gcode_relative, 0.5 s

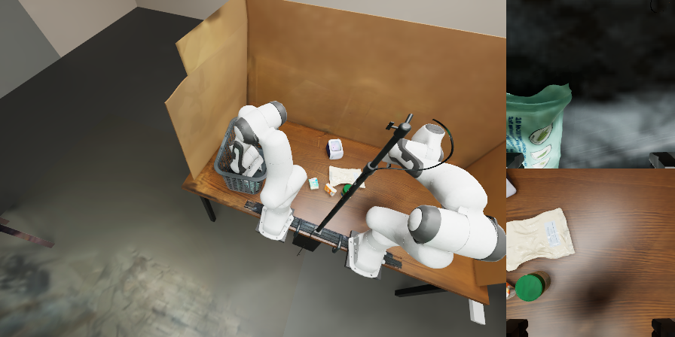R 331 -249 343, 0 -3 -100, 2 -100 3, 78. L 185 456 57, -9 -53 -84, 98 -20 2, 78. Camera -515 193 1300, 50 20 -84, 37 -93 0

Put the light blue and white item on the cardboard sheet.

T2 G91 G1 X-0.1 Y-0.5 Z-0.2 A0.0 B0.0 C0.0 S77.7
